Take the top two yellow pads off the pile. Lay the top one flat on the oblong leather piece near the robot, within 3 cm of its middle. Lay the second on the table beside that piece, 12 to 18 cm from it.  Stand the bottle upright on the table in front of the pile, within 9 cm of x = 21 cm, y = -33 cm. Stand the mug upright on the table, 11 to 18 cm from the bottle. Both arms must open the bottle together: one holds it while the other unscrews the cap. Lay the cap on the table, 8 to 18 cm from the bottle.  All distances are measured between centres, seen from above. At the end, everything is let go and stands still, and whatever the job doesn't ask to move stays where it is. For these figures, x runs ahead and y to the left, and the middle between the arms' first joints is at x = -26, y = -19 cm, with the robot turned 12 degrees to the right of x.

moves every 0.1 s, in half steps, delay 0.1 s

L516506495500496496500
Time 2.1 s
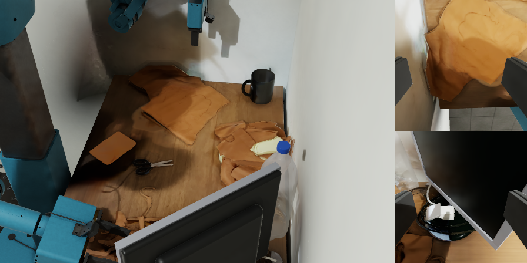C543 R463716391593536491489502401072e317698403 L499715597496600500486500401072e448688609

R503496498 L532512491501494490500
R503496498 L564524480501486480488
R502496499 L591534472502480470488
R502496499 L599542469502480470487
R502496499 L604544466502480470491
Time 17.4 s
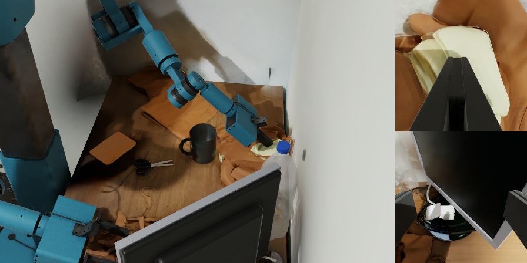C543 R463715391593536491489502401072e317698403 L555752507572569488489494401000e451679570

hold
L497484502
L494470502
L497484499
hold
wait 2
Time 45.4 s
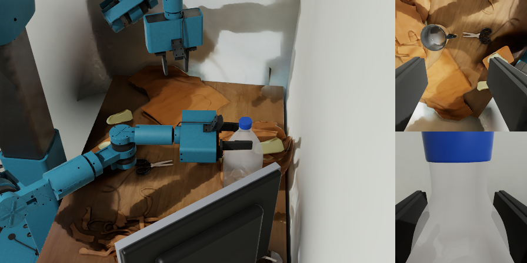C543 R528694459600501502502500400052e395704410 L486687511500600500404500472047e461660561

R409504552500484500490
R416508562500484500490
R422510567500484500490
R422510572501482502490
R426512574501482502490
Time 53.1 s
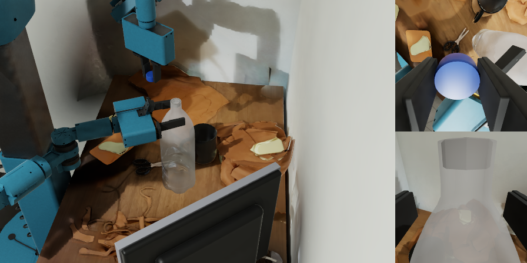C543 R489706492595500530530500405071e372709407 L468699515501600500578499437030e462667574

R485500495 L471642528
R470500491 L485648514
R443502482 L492650513e420582535
R422502475 L492650513e406584520
R412506471 L485650510
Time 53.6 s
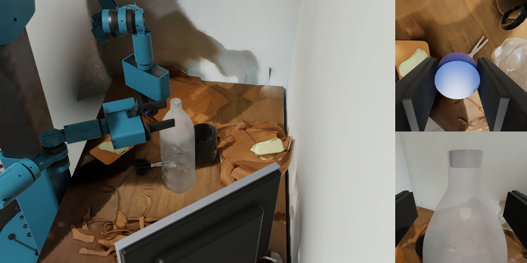C543 R478705489595499531531500405071e365709403 L464739520501600500578499437029e444691585

R412504471 L487648509
R436504479 L492628510e428544503
R459504488 L494606509e422540486
R481502493 L491576501
R496502498 L494552502
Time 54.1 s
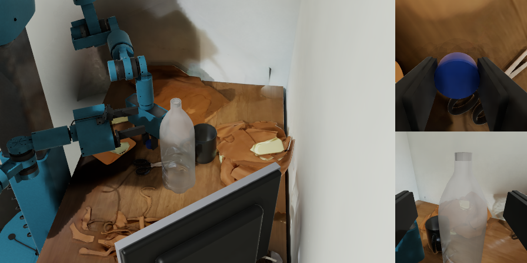C543 R463706484595500531531500405071e353708396 L463770522500600501578500437029e428701587

L498530501e469512485
L498514501e465512482
L495506496498500501515
L500500500498500501515
L500500500500500500510
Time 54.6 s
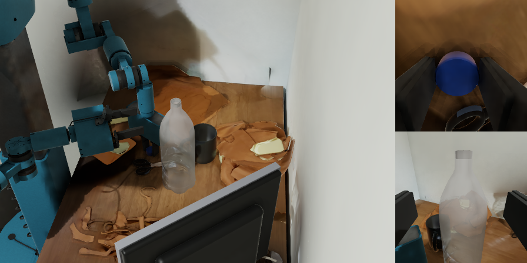C543 R463706484595500531531500405071e352707396 L463774522500600500578500437044e423703585

hold
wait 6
L500488500
L500474500
L498442504
L495412508e490500485
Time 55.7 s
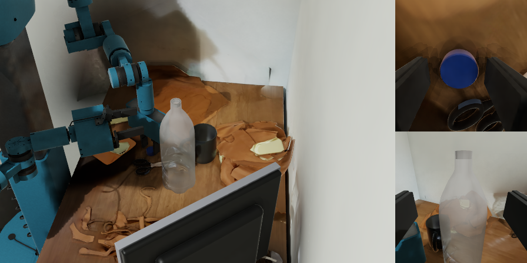C543 R463706484595500531531500405071e352707396 L462768523500600501578500437044e423703585

L493400514e488502482
L485394517
L490422514
L497454507
L497478502
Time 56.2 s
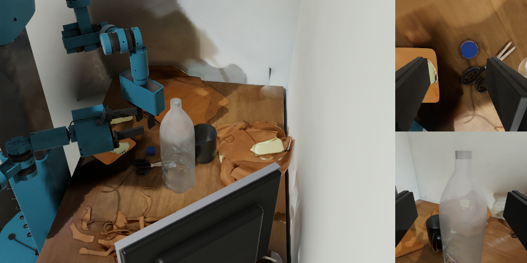C543 R463706484595500531531500405071e352707396 L460745527500600501578500437044e422703582

L499496498
hold
hold
hold
hold
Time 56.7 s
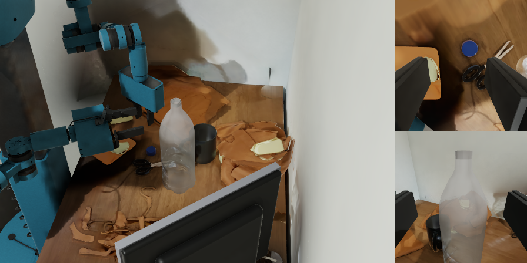C543 R463706484595500531531500405071e352707396 L460745527500600500578500437044e423703582

hold
hold
hold
hold
hold
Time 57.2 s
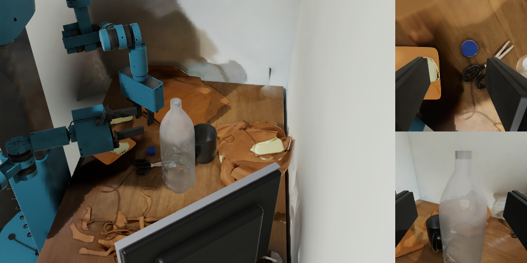C543 R463706484595500531531500405071e352707396 L460745527500600500578500437044e423703582

hold
hold
hold
hold
hold
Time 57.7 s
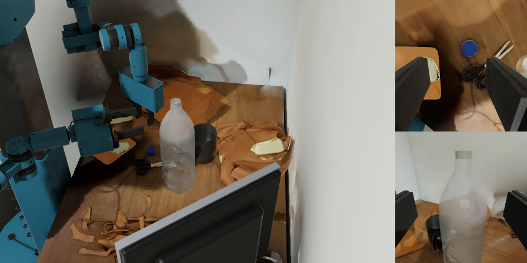C543 R463706484595500531531500405071e352707396 L460745527500600500578500437044e423703582

done
